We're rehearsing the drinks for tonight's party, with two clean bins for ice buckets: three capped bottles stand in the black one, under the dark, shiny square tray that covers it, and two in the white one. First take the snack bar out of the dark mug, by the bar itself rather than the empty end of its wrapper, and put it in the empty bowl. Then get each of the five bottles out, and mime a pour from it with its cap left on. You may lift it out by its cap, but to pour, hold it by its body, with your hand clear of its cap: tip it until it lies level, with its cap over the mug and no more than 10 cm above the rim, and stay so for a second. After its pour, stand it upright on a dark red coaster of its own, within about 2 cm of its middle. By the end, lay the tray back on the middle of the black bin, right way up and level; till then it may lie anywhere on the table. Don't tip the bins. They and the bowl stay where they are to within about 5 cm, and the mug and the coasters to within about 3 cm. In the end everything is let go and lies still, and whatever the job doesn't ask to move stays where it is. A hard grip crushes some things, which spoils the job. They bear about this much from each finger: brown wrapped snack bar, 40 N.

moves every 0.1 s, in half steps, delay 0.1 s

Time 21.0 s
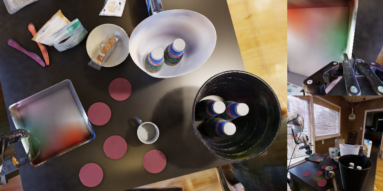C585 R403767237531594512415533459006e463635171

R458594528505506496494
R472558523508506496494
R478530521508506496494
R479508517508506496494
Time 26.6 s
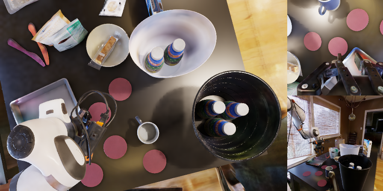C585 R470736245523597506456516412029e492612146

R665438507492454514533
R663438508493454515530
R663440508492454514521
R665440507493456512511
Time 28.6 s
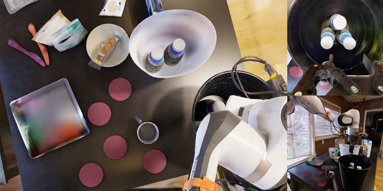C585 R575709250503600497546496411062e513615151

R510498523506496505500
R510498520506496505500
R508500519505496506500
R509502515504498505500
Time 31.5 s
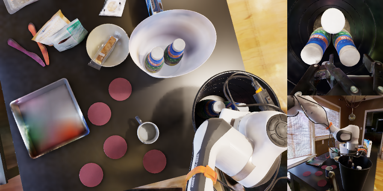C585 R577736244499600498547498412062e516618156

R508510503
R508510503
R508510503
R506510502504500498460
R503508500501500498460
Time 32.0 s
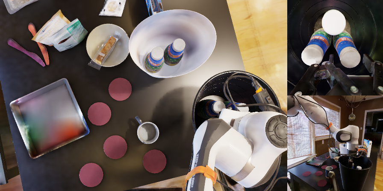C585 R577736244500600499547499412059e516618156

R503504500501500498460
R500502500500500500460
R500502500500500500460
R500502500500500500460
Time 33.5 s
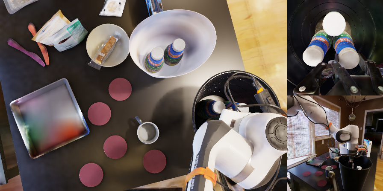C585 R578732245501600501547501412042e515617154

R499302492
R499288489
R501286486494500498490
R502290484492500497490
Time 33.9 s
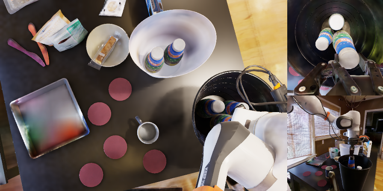C585 R577705246499600504548504412042e513614147

R505294484492502497490
R507298485491502495490
R504306482491504495490
R500314480491504495490
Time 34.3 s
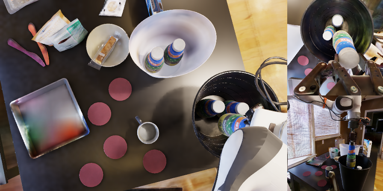C585 R576676245498600504549505413042e511612143

R479354466489504494490
R457388454489504494490
R422446431489504494490
R389486411491506495490
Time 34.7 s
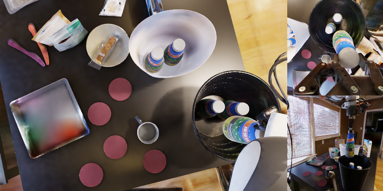C585 R571659242498600504551504414042e509611139

R364518389491506495490
R349538372492506494490
R345548367495506494490e417494324
R348554366499506492490e418506319
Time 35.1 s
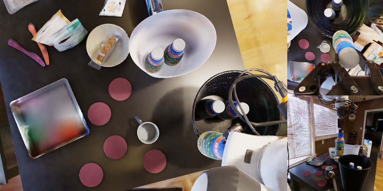C585 R550663231496600500551502414042e502609124

R352558367500506490490
R357560368503508490490
R355562380505508491490
R351562392505508494490
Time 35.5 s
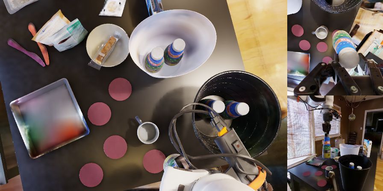C585 R527672215498600498553499415042e493611104

R344564411505508494490
R343566428505508494490
R339568446505508494490
R341570457505508494490e503536428
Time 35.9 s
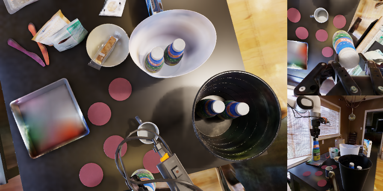C585 R501682204498600498553499415042e488616089

R342570465504508495490e511526447
R341570470504508495490
R353576474504506495490
R366582477504506495490
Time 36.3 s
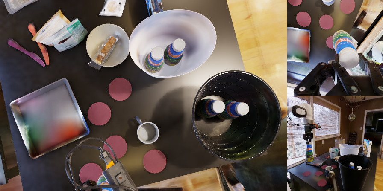C585 R479693201499600499553499415042e489619083

R398604481502506497490
R424622487502506497490
R458642492500506497490
R480654497500506497490e508470562
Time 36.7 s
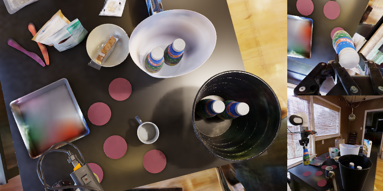C585 R462712198499600500554501416042e489618085

R491640498500506497490e506468571
R494624498498506499490
R490586497
R487556500
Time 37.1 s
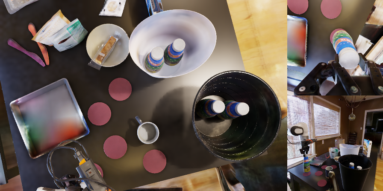C585 R463733197500600500553500415042e489614093

R486528502
R486512502
R486502502
R487500500
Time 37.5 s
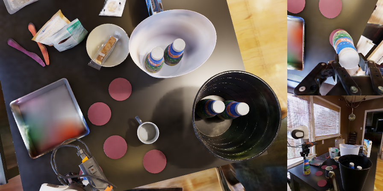C585 R462737198499600499553500415042e489613098

R487500500
R487500500
R487500500
R490500500
R492500501
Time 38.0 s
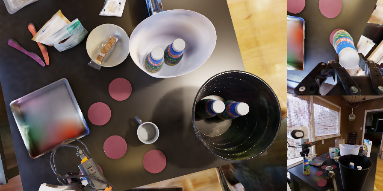C585 R462737198500600500552500415042e489613098

R494500501
R494500501
R494500501
R494500501
R494500501
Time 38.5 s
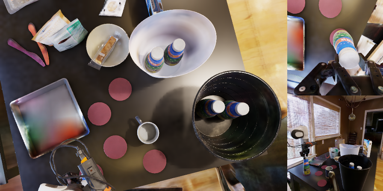C585 R461737197500600500552500414042e489613098

R494500501
R494500501
R494500501
R494500501
R494500501
R496500502500500500540
R496500502500500500540
R496500502500500500540
R496500499498500499535
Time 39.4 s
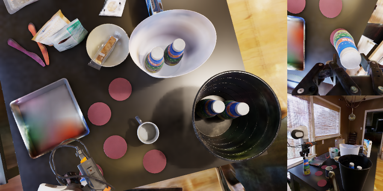C585 R461737198500600500552500414059e489613098

R497498500498500499526
R499496502501500498517
R499494502501500498507
R500494503
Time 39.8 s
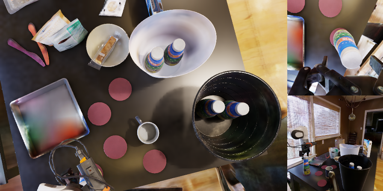C585 R461737197500600500552500414085e489613098

R502494501
R502496501
R503496500
R504498498
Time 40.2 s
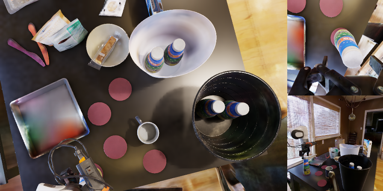C585 R460737198500600500552500414085e489612099

R504498498
R504498498
R506500499496500505500
R507504498493500509500
R508512499484500523500
R508518499476498537500
R508530499465498554500
R506536499460498565500
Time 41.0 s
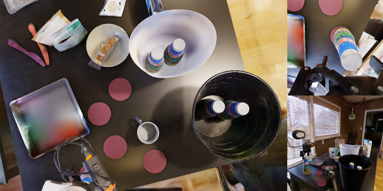C585 R462738198489599494551500414085e491611104

R499546504458498566500
R495552509461498563500
R491572511465496554500
R490586510472496546500
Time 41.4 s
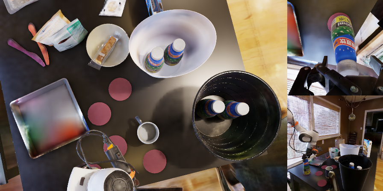C585 R463744197461589476551499414085e495609121

R487604507479498537500
R484614505485498529500
R486608505488500521500
R489598507493500515500
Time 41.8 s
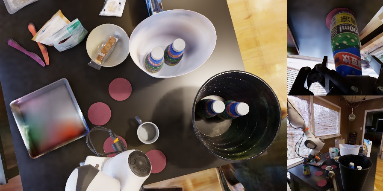C585 R461758195450580467552498415085e496611142

R493574509499500512500
R496552512501502508500
R499532512502502507500
R501520511504502505500
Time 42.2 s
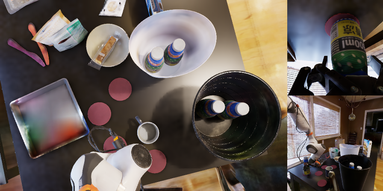C585 R460766195447577465552497415085e496615153

R501514511505502504500
R503512510505502504500
R502512507505502504500
R502512507
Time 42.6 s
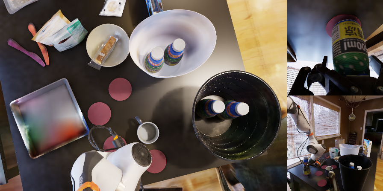C585 R459766196447577465552498415085e496615155

R505512504
R504510501
R504506501
R504502501
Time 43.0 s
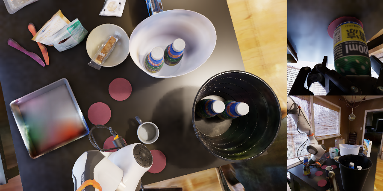C585 R460768196446577466552499414085e497616156

hold
hold
hold
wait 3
R500498500500500500460
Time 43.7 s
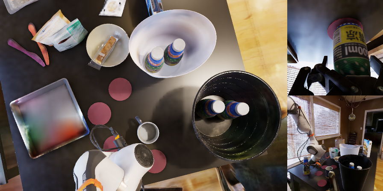C585 R460768196445577467552500414085e497616156

R498498499500500500460
R498498499500500500460
R498498499500500500460
R498498499500500500460
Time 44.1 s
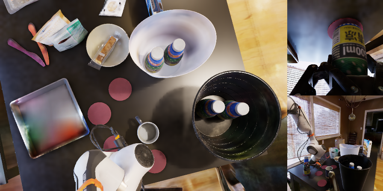C585 R460768197445577467551500414068e497616156

R498498499500500500460
R498498499500500500460
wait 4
R498488499
R498476499
R509458502499502494490
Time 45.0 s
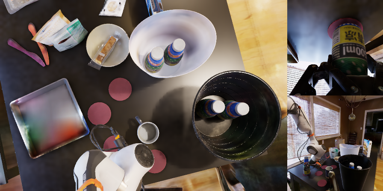C585 R460767197445577467551500414068e497615155

R519442502499504489490
R545434504497512475490
R568432504497516462490
R595444508496524446490
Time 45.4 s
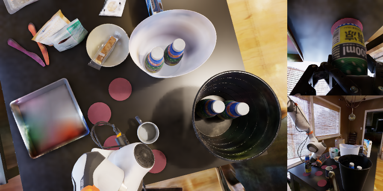C585 R464761201450582470547497412068e497613148

R614456510498530438490
R626470517500534429490
R632478522501536427490
R634482526502538426490
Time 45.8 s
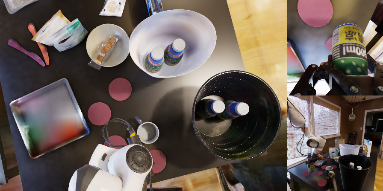C585 R480755205475593475531483406068e497610137

R632484529504538427490
R630484535504538427490
R626484540504536427490
R627482546504536427490
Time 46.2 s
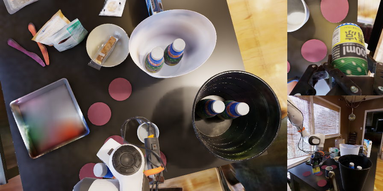C585 R500752209506597478505478403068e497610135

R626482547502536426490
R626482547499538426490
R626484550499538426490
R626486553499538426490
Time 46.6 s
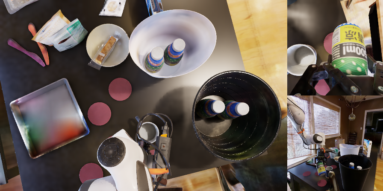C585 R516749213532592477483481403068e498610139

R628488554499538426490
R618490554500534432490
R608492554501532437490
R587496548501524450490
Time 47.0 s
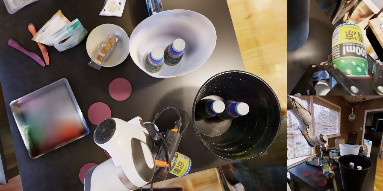C585 R534746218558574467459492409068e500614152

R569498541501518460490
R545500530499510472490
R528498522500506480490
R518496519501502486490
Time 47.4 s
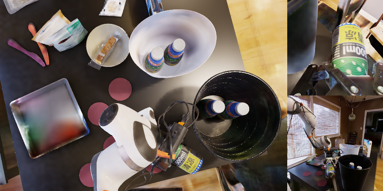C585 R541746221564567462452497413068e502618160

R515494517503500487490
R515492514501500488490
R513494513501500488490
R510498510500500490490
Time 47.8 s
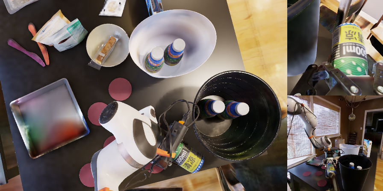C585 R542745222566565462451499413068e502619161

R507500508
R504502505
hold
hold
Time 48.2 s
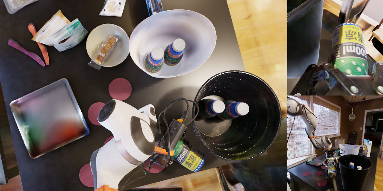C585 R543746223568563462451500413068e502619163

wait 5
R489500494499496507490
R479502491500492513490
R452508483499486530490
R427512473500480543490
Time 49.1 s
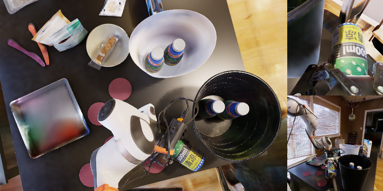C585 R542746224567564463453498412068e501619162

R397514460499472560490
R379512451501468570490
R371510445502464575490
R372510440504464576490
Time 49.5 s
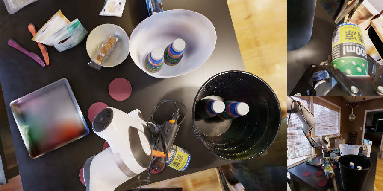C585 R525750220550581469468484407068e500615153

R374510440504464576490
R376510444504464576490
R378512448507464576490
R379512451508464575490
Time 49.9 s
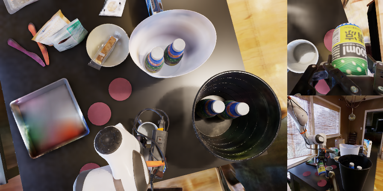C585 R506752212520594473493474404068e498611142

R379512454509464573490
R378512455509464573490
R380512459509464573490
R383514462509466573490
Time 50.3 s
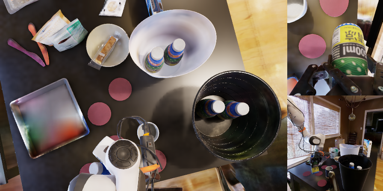C585 R486754205488595472520475405068e497610137

R386514464510468571490
R387516463507468572490
R397526466505470565490
R408536471503474558490
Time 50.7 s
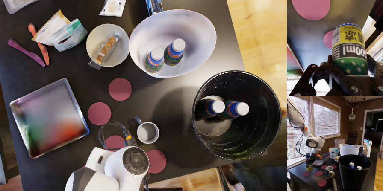C585 R468756199460586470543488410068e496611140

R435546482504482544490
R453552492503488532490
R474548505501494521490
R486544512503498512490
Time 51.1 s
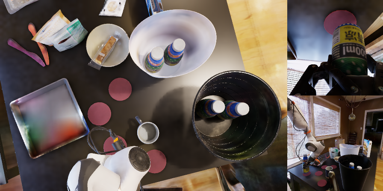C585 R460762194448578465552496415068e496613149

R492532517504502508490
R496524518506504505490
R501516518508504503490
R504512518508504503490
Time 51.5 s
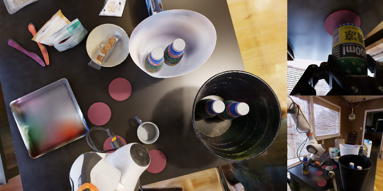C585 R458766194447576463554496416068e496615154

R504508518507504501490
R504508518507506501490
R503508515507506501490
R503508515507506501490
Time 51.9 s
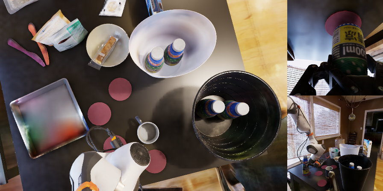C585 R458766195446576464553497415068e496615155

R504508511504504501490
R504506505
R503504502
hold
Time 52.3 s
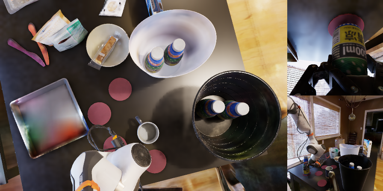C585 R458767196446577466552499415068e497616155

hold
hold
hold
hold
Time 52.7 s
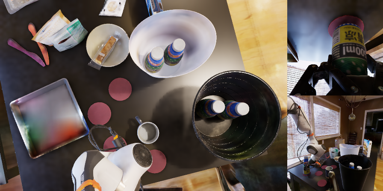C585 R459767197445577466551499414068e497616156

hold
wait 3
R498498499500500500517
R498498499500500500517
R500498497500500500517
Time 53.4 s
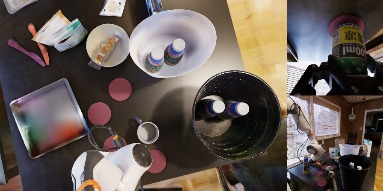C585 R459767196445577466552499414074e497616156

R501498498500500500511
hold
hold
hold
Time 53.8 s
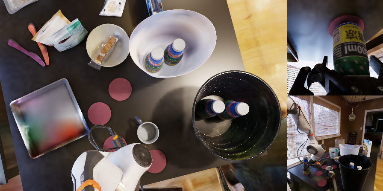C585 R459767196445577466552499414084e497616155

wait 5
R504488501
R511478506
R521448512
R533422516498502499500
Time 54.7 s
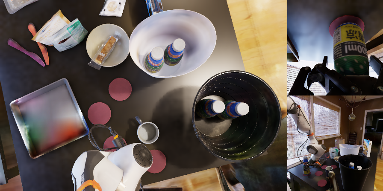C585 R459765197445577467551500414084e497615153

R540384516495508491500
R544354519492514484500
R547340521490524477500
R550334521488530470500
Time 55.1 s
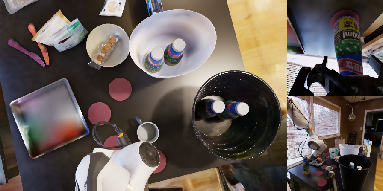C585 R464749201446578469546496412084e497611140

R575354531486536466500
R599376542485540463500
R630406561485544463500
R649430576484546465500
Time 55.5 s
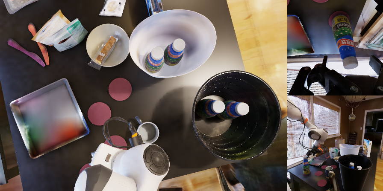C585 R475728207454585475528487405084e497609125

R662444585483546466500
R665450591482546468500
R664452595483546469500
R663454600483548469500
